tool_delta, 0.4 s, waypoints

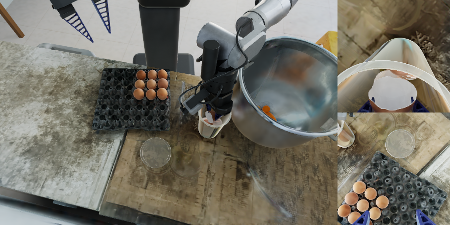R -162 385 405, 35 84 -40, -83 8 -55, 45. L 149 667 333, 1 98 -17, -51 16 85, 37. Camera 783, 0 89 46, 100 0 0

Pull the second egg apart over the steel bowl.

R500500500500500500501 L500500500500500500512
